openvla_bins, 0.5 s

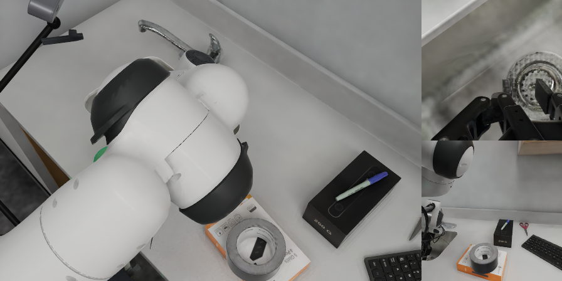R -143 20 1155, -36 57 74, -18 -82 55, 30. Camera 897, 0 -56 -83

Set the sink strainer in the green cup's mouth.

137 125 146 128 134 140 93
